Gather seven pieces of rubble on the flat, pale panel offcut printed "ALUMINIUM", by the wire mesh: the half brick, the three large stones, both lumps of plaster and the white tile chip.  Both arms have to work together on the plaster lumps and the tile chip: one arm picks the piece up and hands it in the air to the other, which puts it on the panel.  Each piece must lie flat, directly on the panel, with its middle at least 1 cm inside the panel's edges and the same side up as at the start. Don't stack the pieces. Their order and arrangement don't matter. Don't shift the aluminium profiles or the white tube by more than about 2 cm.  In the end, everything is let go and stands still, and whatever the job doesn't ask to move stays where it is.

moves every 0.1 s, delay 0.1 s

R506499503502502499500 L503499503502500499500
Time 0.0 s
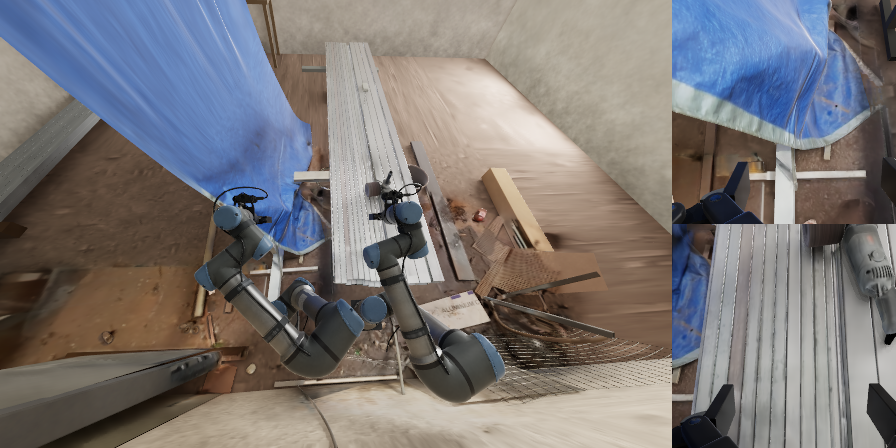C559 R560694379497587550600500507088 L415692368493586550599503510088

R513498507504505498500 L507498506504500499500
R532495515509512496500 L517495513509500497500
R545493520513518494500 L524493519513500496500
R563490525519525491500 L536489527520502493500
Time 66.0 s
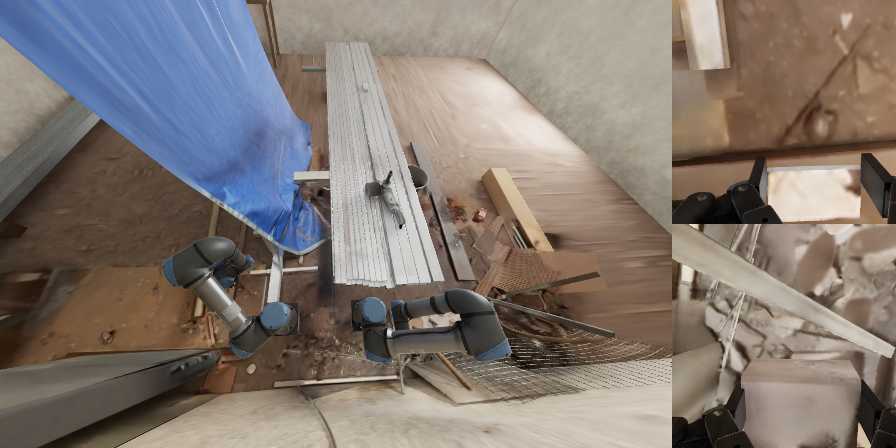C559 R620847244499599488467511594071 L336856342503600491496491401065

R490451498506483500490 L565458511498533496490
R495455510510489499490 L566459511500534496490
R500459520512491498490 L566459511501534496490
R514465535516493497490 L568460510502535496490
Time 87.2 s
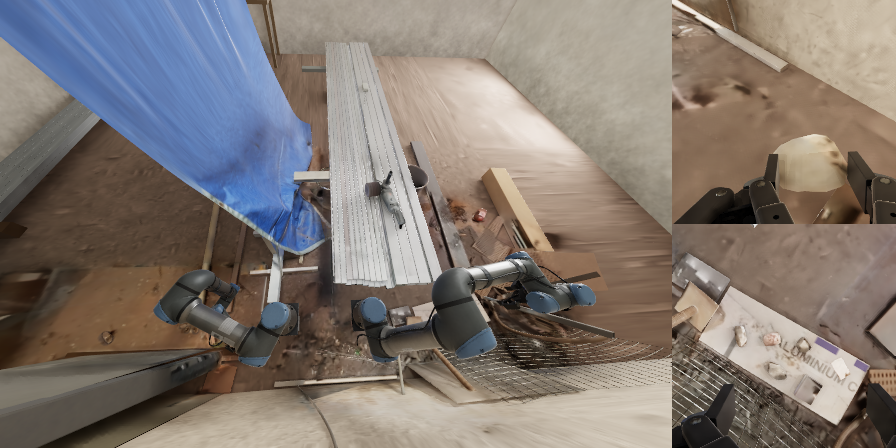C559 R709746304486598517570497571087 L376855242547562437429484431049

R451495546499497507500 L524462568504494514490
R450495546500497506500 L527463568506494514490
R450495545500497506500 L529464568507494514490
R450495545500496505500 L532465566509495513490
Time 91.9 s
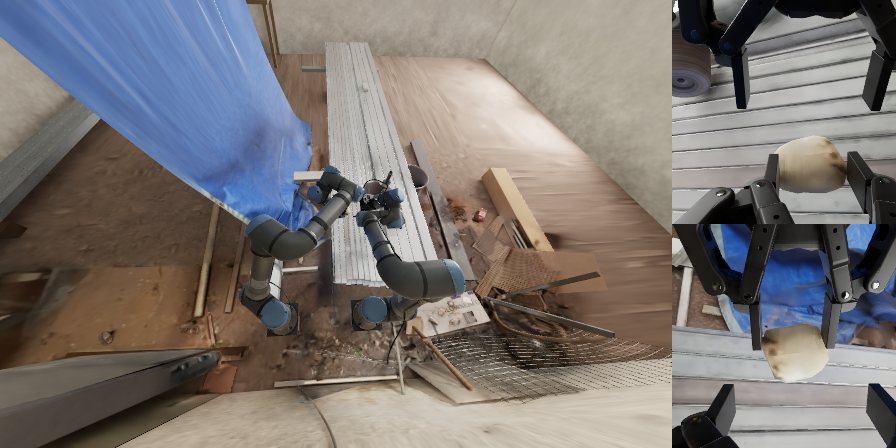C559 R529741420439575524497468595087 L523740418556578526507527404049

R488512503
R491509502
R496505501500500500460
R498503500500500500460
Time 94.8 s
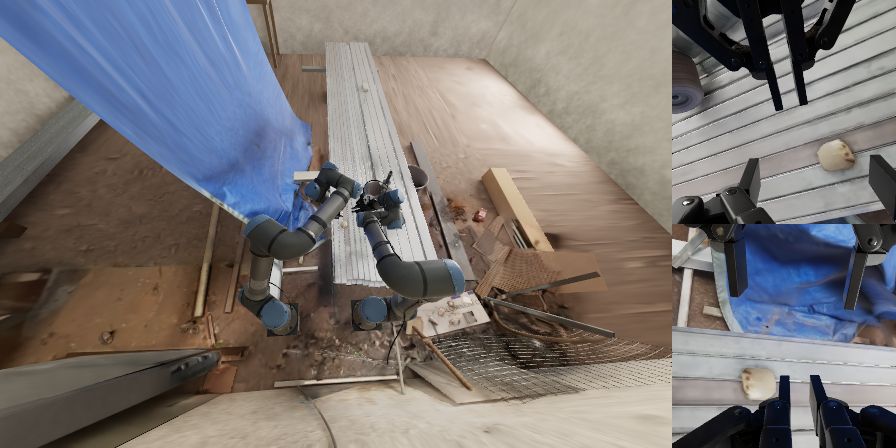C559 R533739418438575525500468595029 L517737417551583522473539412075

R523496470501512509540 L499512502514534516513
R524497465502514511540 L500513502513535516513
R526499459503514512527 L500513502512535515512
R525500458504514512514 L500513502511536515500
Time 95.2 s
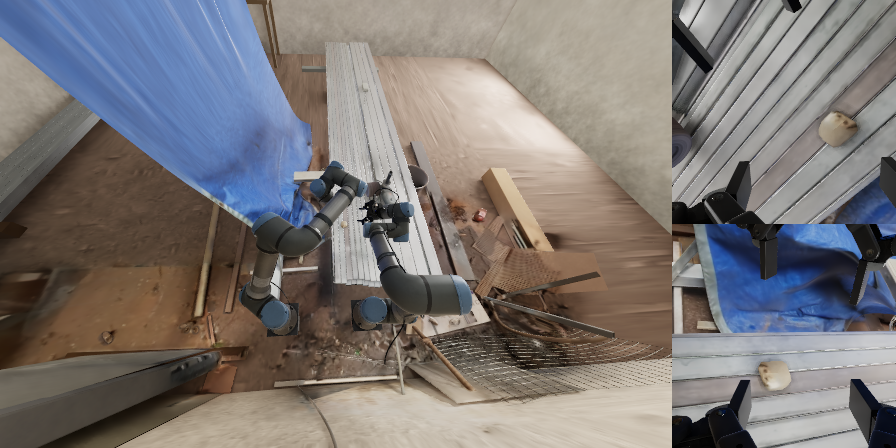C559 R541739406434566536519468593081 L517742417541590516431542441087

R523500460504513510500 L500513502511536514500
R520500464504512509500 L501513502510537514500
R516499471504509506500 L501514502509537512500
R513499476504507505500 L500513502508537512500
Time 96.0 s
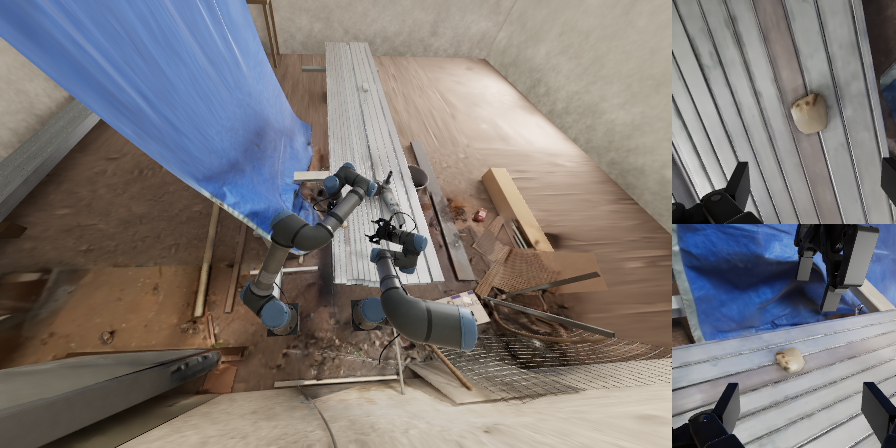C559 R551739388434553553542466584082 L518752418521597506407518533087

L501514501504539509500
L500514502504539509500
L500514502503539509500
L500514502502539509500
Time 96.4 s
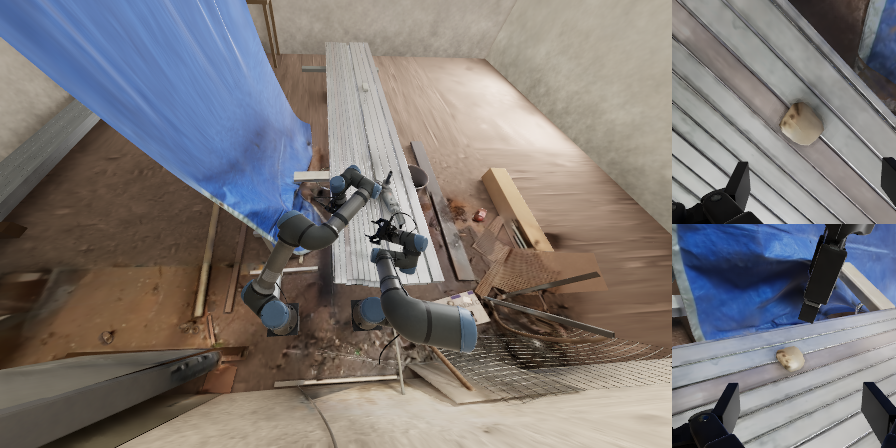C559 R551739388434553553542466585082 L518757419512599502433506574087

L500515501501539508500
L500516501501540507500
L500516501500535506500
L501515501500531505500
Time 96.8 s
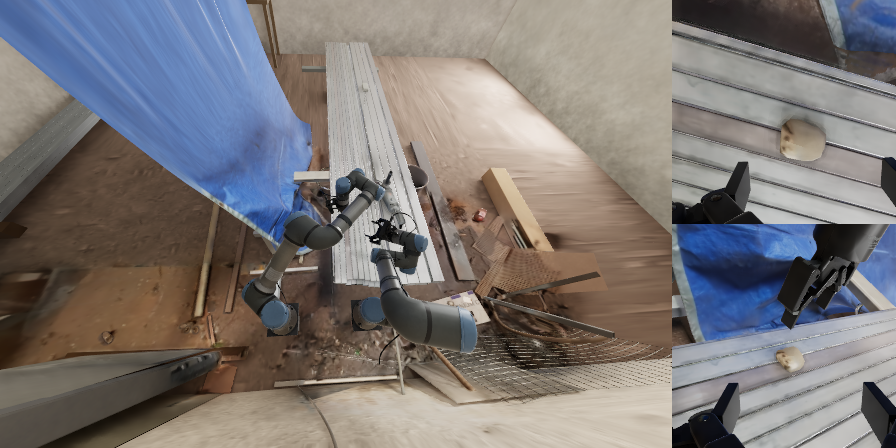C559 R551738388434553554542466584082 L518763419503600500476501597087

L500513501500521503500
L500511501501515502500
L500506501501506501500
L500502500
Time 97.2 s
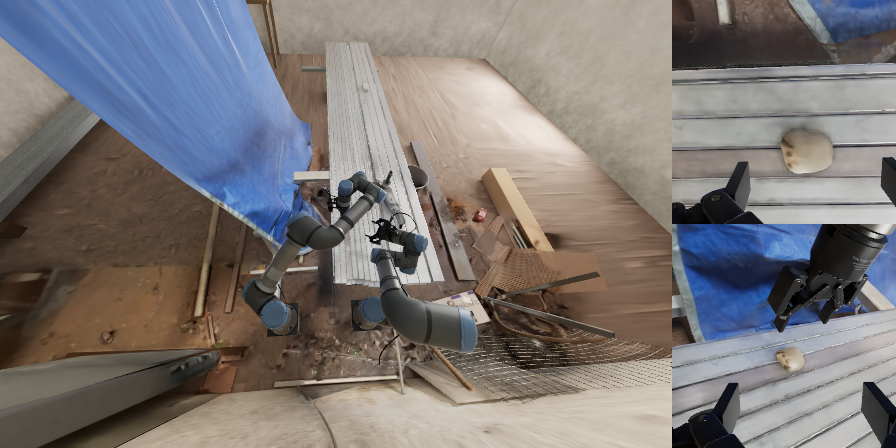C559 R551738388434553554542466584082 L518767419500600500497500600087

hold
hold
hold
hold
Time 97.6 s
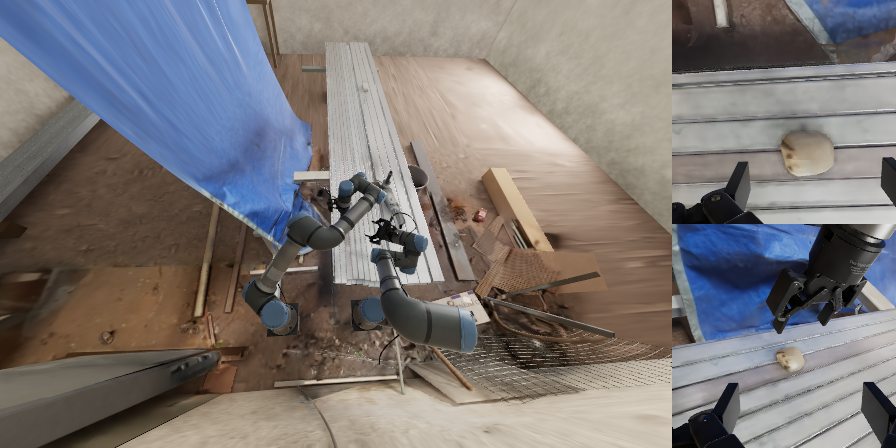C559 R551738388434553554542466584082 L518767419500600500497500600087

hold
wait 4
L500507500
L500514500
L501528500500498500500
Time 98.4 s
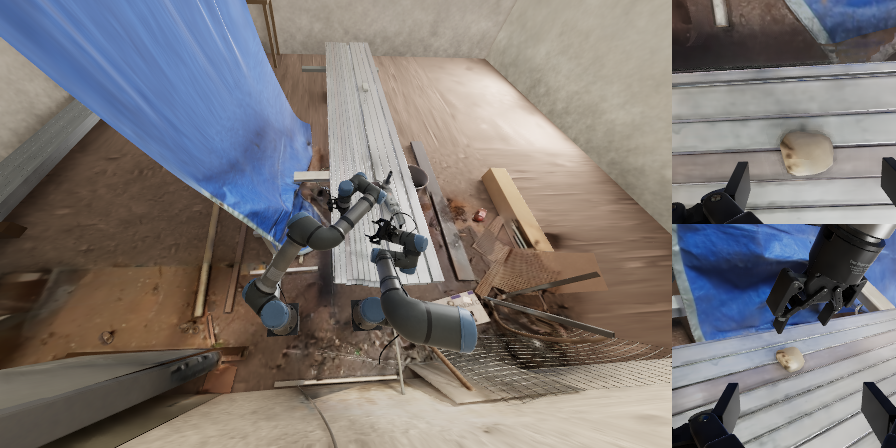C559 R551738388434553554542466584082 L518768419500600500497500600087

L501536500
L500536500
L499530500
L499520500499500500490
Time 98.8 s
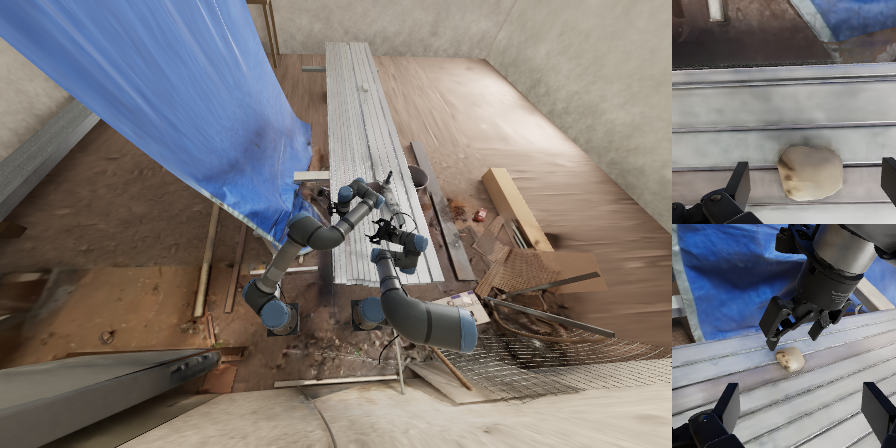C559 R551738388434553554542466584082 L518779420500600500495500600087

L499516500499500500490
L499508500499500500460
L499504500500500500460
L500501500500500500460
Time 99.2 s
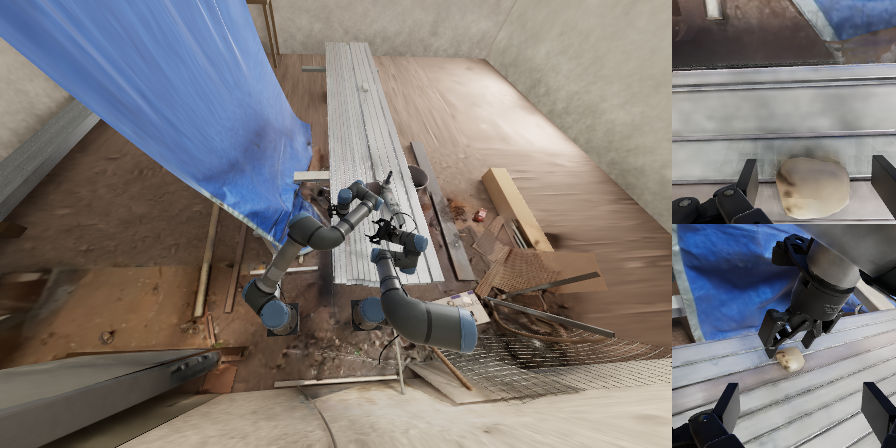C559 R551738388434553554542466584082 L518783420500600500495500600070

L500500500500500500460
L500499500500500500460
L499499500500500500460
L500495500500500500460
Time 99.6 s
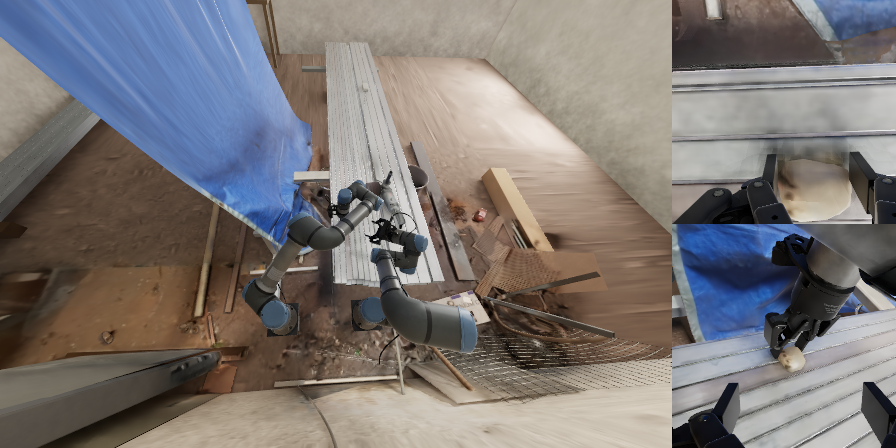C559 R551738388434553554542466584082 L518783420500600500495500600051

L500490500
L500479500
L500471500
L500463500
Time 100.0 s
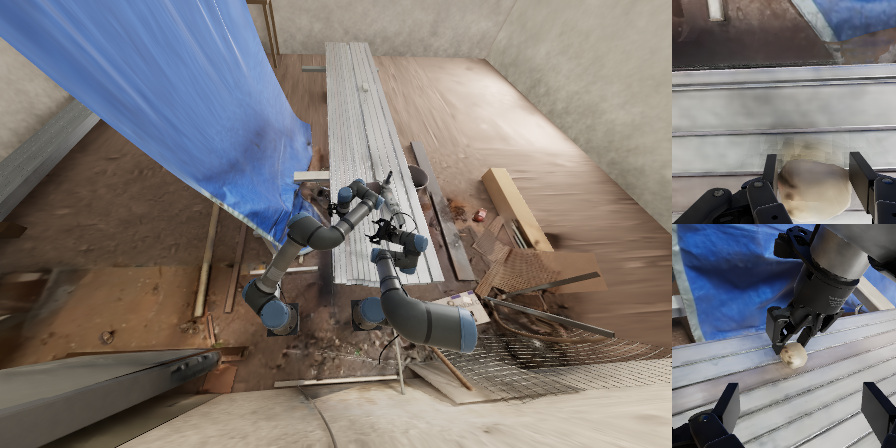C559 R551738388434553554542466584082 L518777419500600500495500600051

L500460500
L500468500
L500478500
L500491500
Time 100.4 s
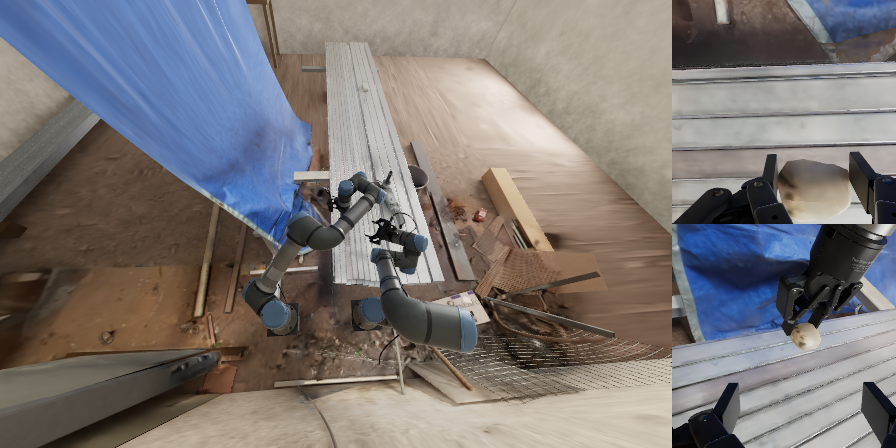C559 R551738388434553554542466584082 L518766419500600500495500600051

L500495500
hold
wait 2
R500500503500501500500 L502496501500502499490
R500500505500502500500 L504493503501504497490
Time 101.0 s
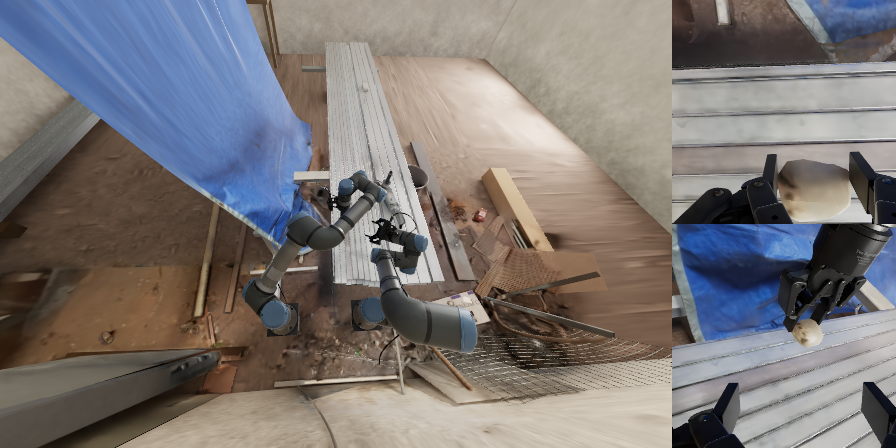C559 R552738388434553554542466584082 L518764420500600500495500600051

R500499512500504499500 L510484506503511493490
R499499517500505499500 L513479508506516490490
R499497526500509499500 L520468509510525489490
R500497531500511499500 L524465509513529489490
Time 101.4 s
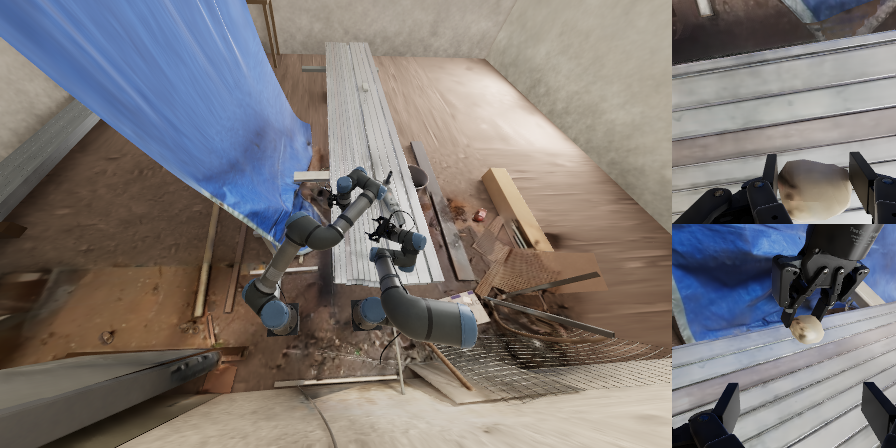C559 R551738394439554558547465581082 L523757422512599506513493599051

R499495534500512500500 L528466508516532493490
R499496534500512501500 L529468506518531496490
R497496528500510501500 L526477503517527501490
R497498524500509501500 L522484502514523503490
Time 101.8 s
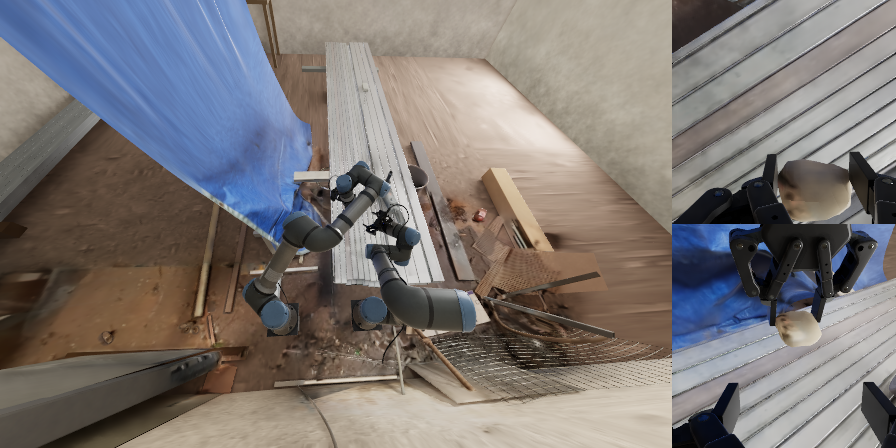C559 R551736406448553567559466573082 L533745424523595520549471582051

R496499515500505501500 L516492501509516504490
R497500510 L511495500507511503490
R498500504 L505499500503504501490
R499501502 L502502500
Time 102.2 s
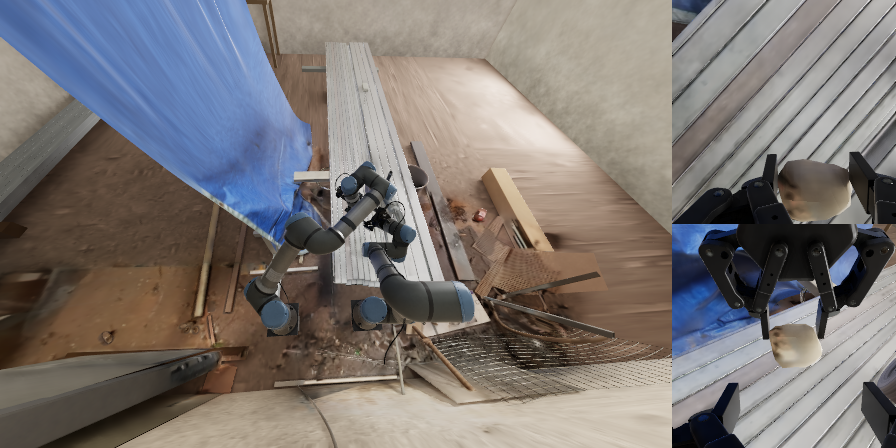C559 R550735410450553569562466570082 L538743424522594525562466571051

hold
hold
hold
hold
hold
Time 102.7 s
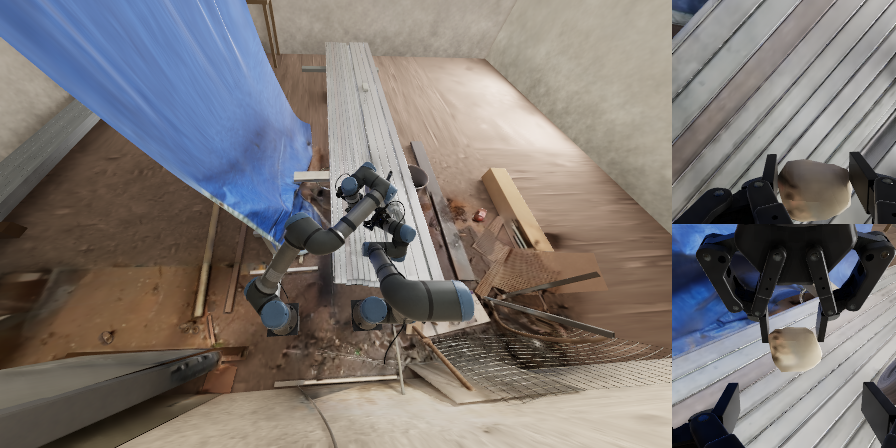C559 R550735410450553569562466570082 L538743424523594525562466571051

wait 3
R496502504
R493505509
R486510518
R482513524
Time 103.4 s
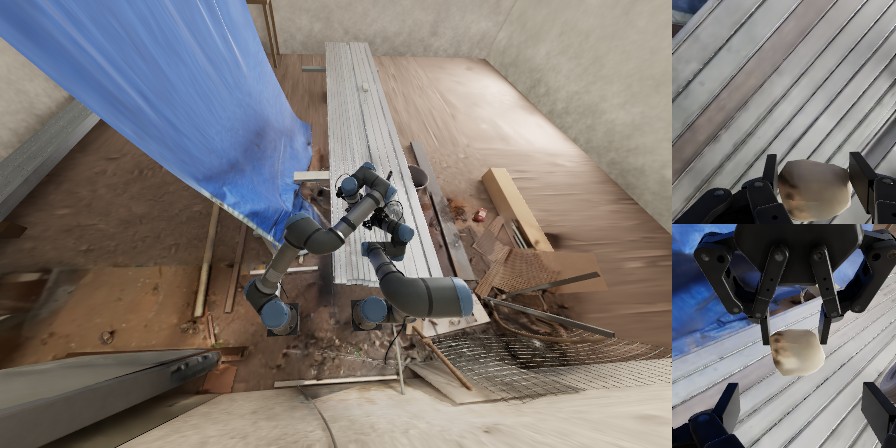C559 R548737413451553569562466571082 L538743425523594525562466571051

R482513523
R485510518
R491506512
R493503509
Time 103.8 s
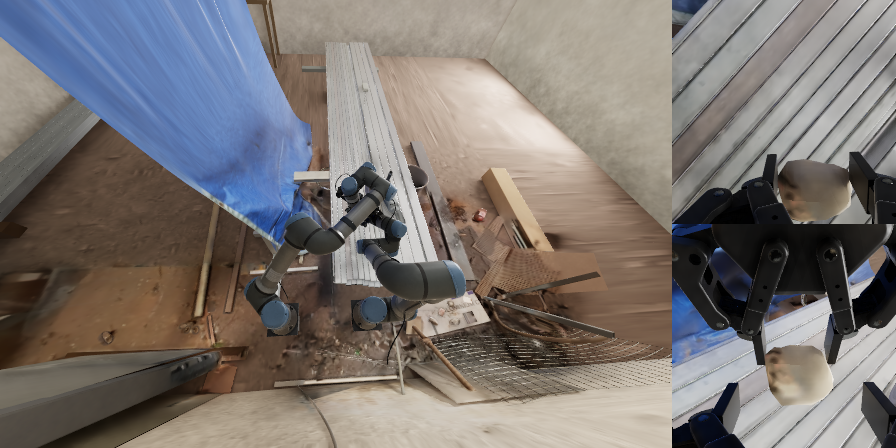C559 R542742420450553569562466571082 L538743425523594525562466571051

R497501505501500500460
R498500503501499500460
R499500501500500500460
R500500500500500500460
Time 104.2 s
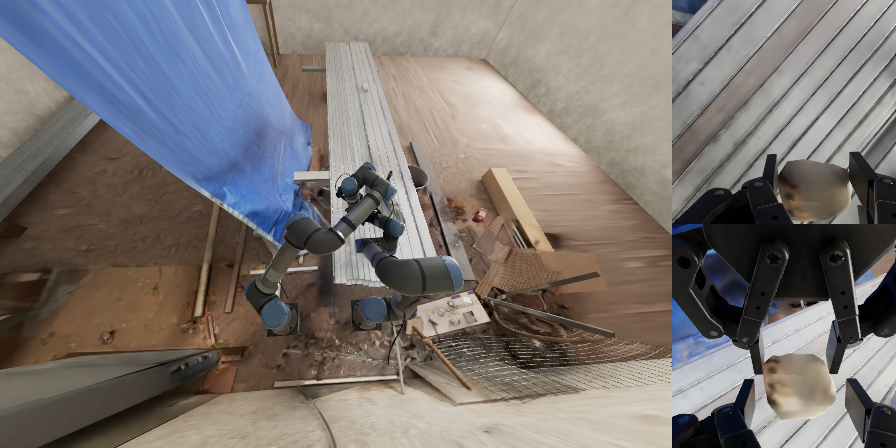C559 R541742421450552569562466571049 L538743425523594525562466571051

R500499500500500500460
R500499500500500500460
R500499500500500500460
hold
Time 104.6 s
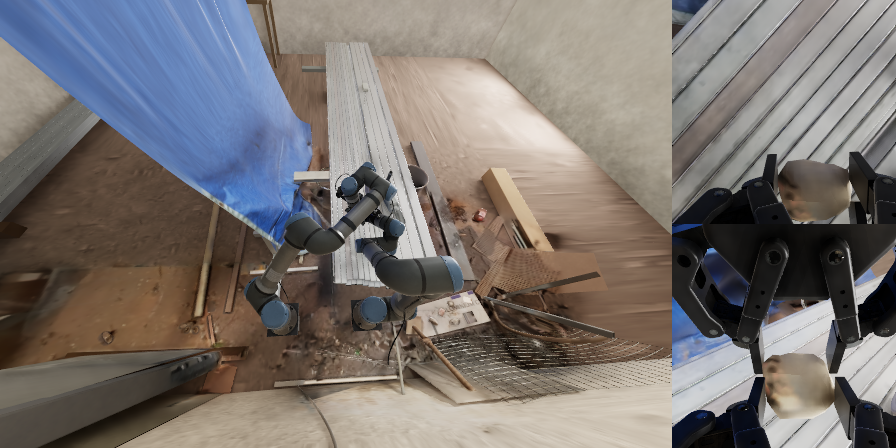C559 R541742421450553569562466571049 L537743425523594525562466571051

hold
hold
L500499499500500500526
L500499499500500500526
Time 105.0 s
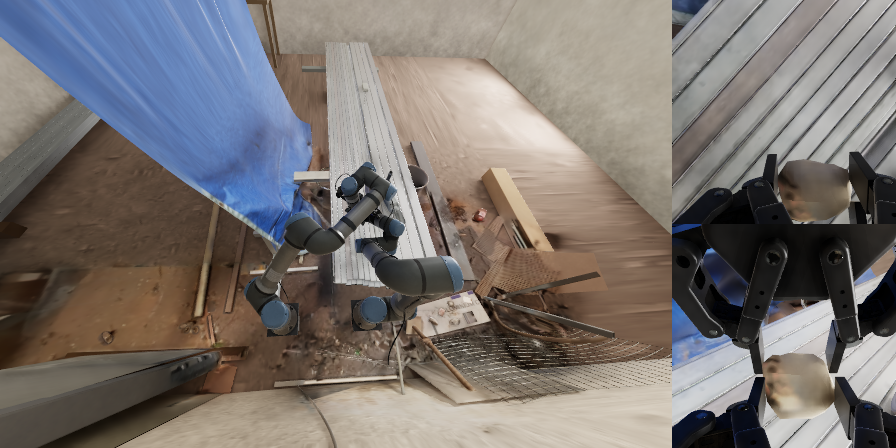C559 R541742421450553569562466571049 L537743425523594525562466571051

L500499499500500500526
L500499500500500500521
L499498500500500500508
L499497499
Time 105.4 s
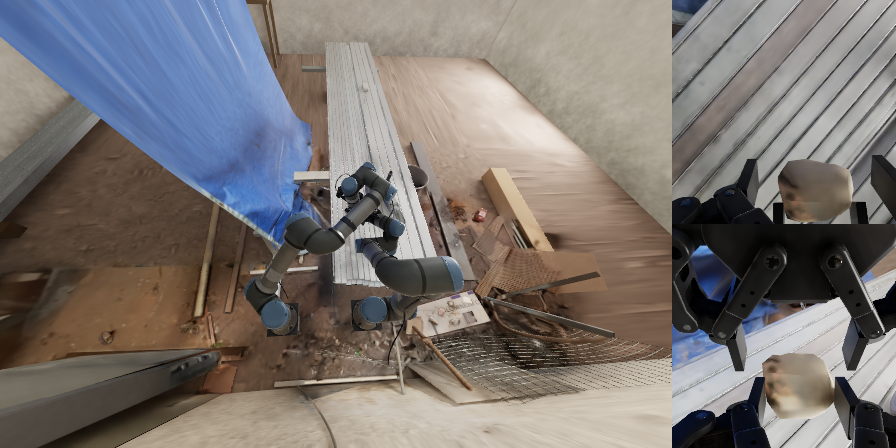C559 R541742421450552569562466570049 L538743424523594525562466571077

R504498495 L497493499
R508496490 L496489498
R516490481 L494483498
R521487476 L493480497
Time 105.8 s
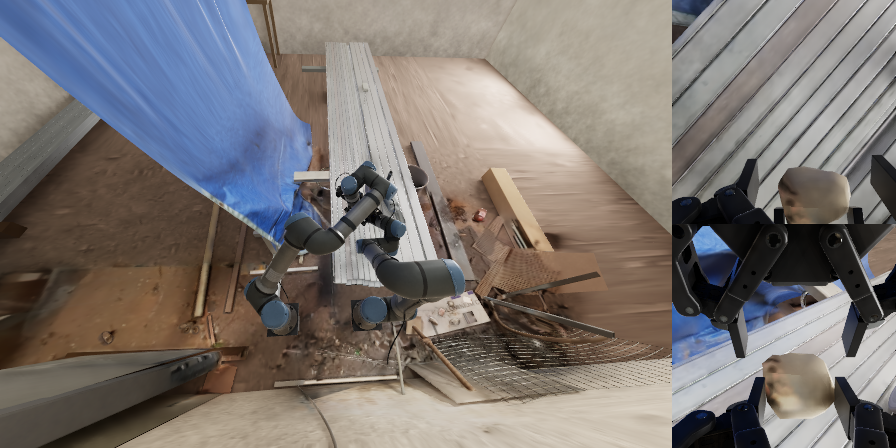C559 R543740418450553569562466571049 L537740424522594525562466571077

R532485469503499497490 L491476497
R540487466506497494490 L490474496
R556490465508499490490 L490474496
R566493468507501489490 L491476497
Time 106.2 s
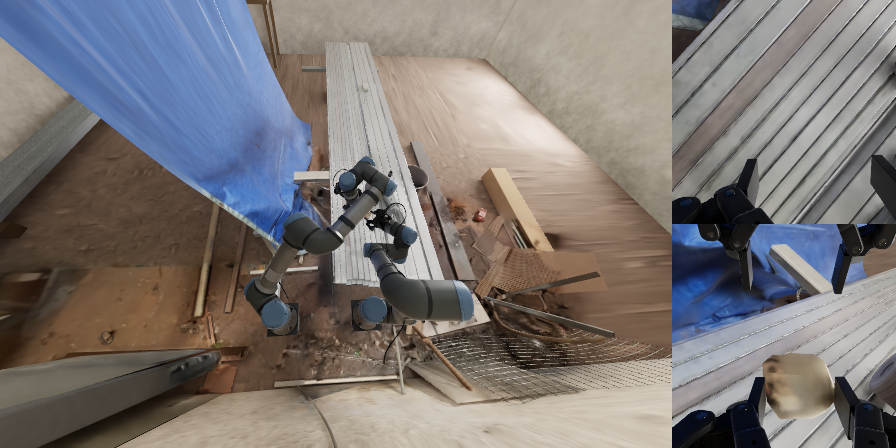C559 R557735406452551571558458570049 L533731422522594525562466571077

R574499474503504487490 L493481498
R576503478500505487490 L494484498
R577507482497506486490 L497491499
R578509482496507486490 L498494499
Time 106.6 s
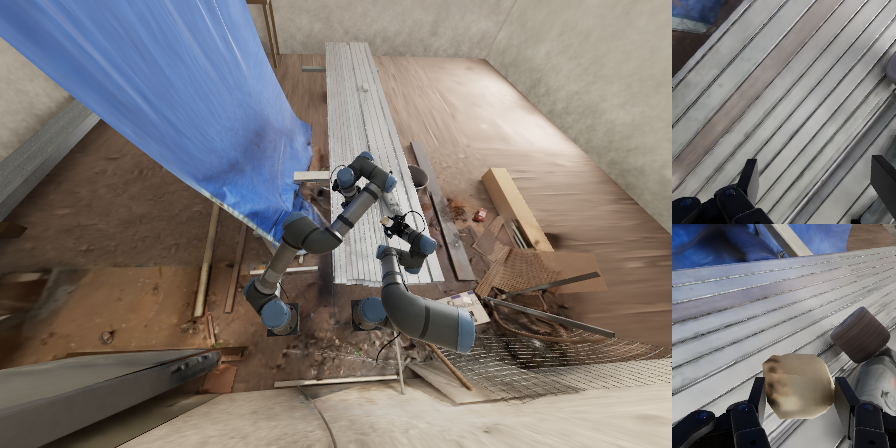C559 R581736398463556574555448566049 L531725421523594525562466571077

R578512482494506487490 L499498500
R578513481493506487490
R577515480491504488490
R576515479489504488490
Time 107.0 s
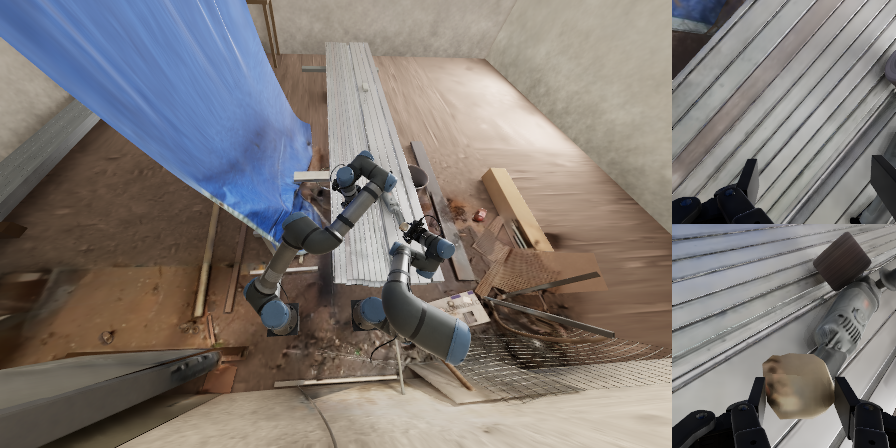C559 R613741390481568571550444566049 L531724421523594525562466571077

R576517477488502490490
R575518475488502490490
R573520472487500492490
R572520470486499492490
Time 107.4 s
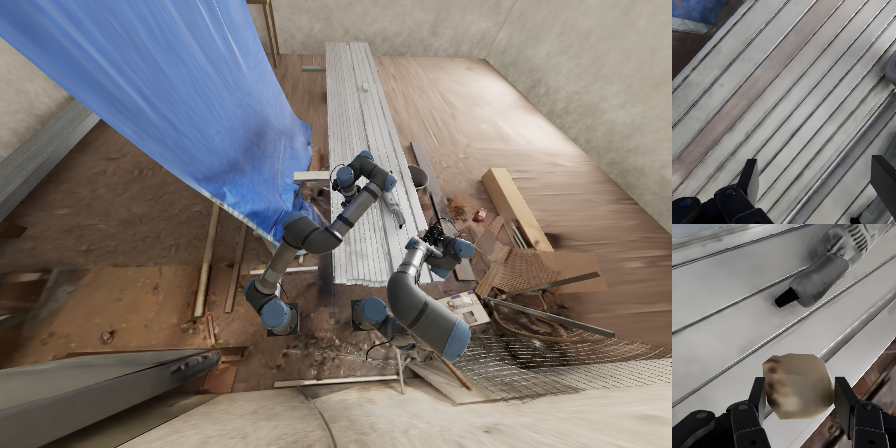C559 R640747381492580560545449574049 L531724421523594525562466571077

R570522468486497494490
R569524466486496495490
R566528463485495498490
R563530462485494499490
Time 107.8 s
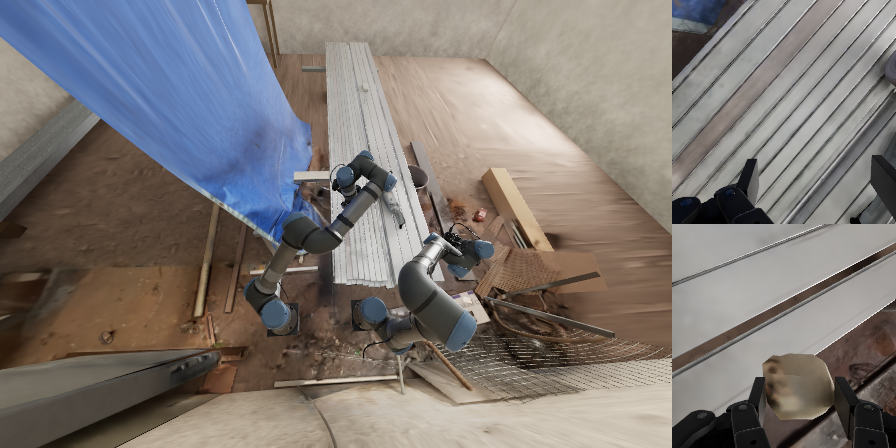C559 R665755369495590544538461584049 L531724421523594525562466571077

R557536459486492502490
R553540457486491504490
R544548455487490509490
R538553454488491511490
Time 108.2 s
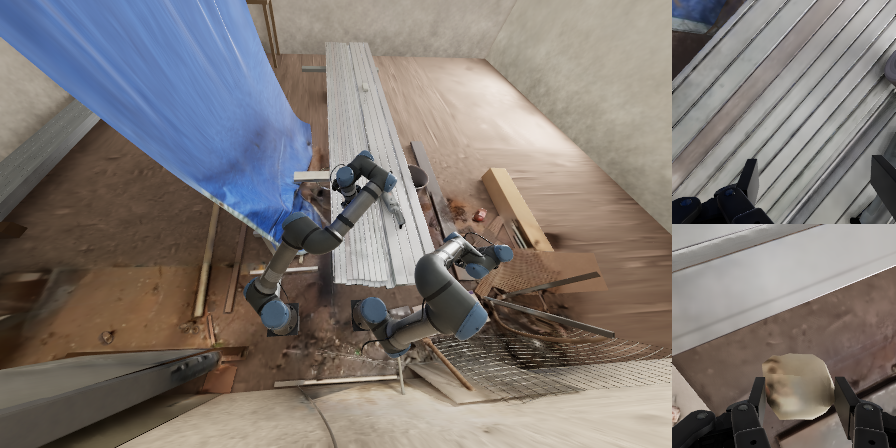C559 R685769354487595527529478593049 L531724421523594525562466571077

R527559454490491515490
R522561454491491516490
R514563455493492519490
R510564455495493519490
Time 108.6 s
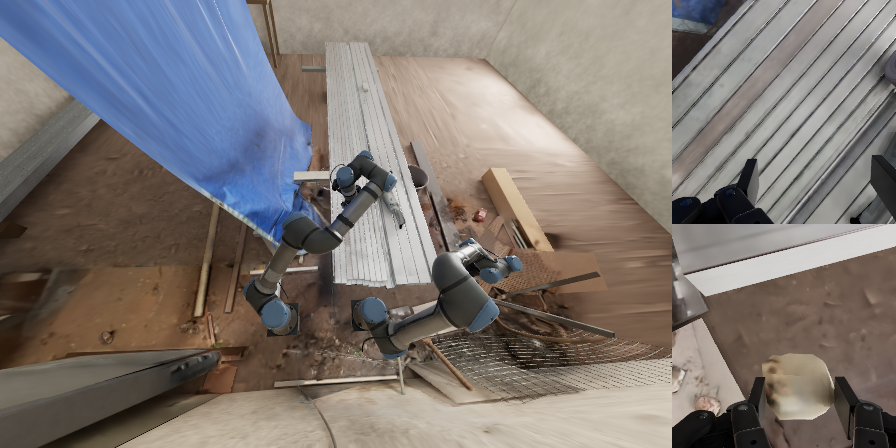C559 R693790337465593513521494598049 L531724421523594525562466571077

R505566457498496520490
R502566458499497520490
R499567459501499520490
R497567460502500519490
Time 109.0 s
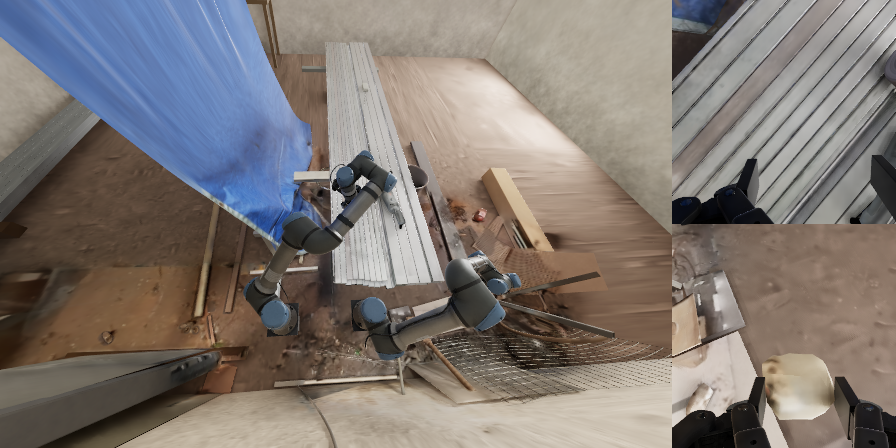C559 R695814322442581509517501599049 L531724421523594525562466571077

R495569462504502518490
R494569463504503517490
R492571466504505516490
R492571469504507515490
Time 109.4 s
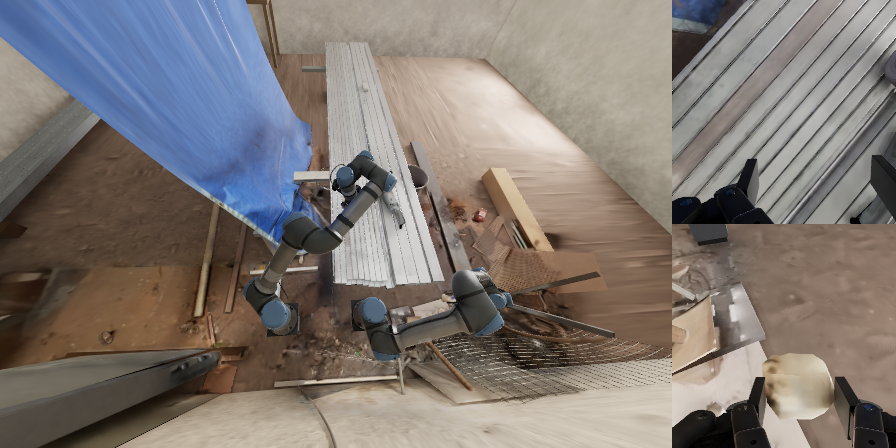C559 R693839308427566515520500598049 L531724421523594525562466571077

R492572476503507511490
R494571481502507509490
R495561490501504505490
R498552495501502503490
